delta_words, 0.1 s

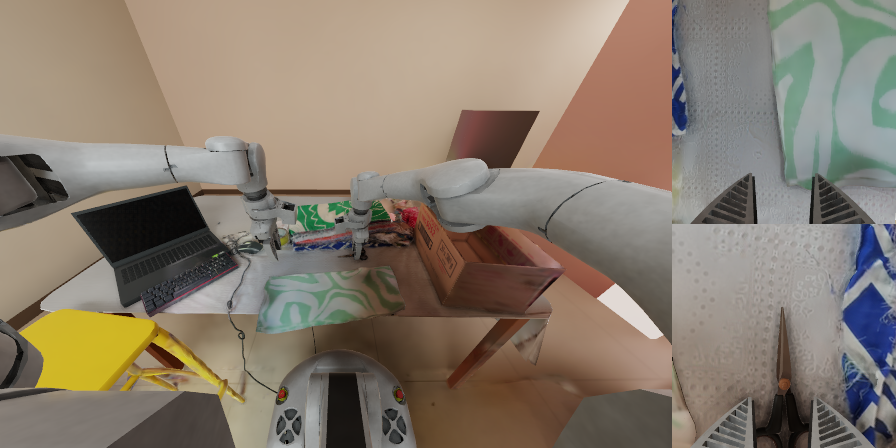R 91 572 632, 0 99 14, -11 -14 98, 42. L -204 443 490, 0 99 16, 2 16 -99, 43. Base. Camera 593, 0 55 83, 100 -1 0

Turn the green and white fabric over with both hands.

R up 5 near 3 tipaway 0 open 1 L left 2 down 6 away 6 ccw 2 close 1 B500500500
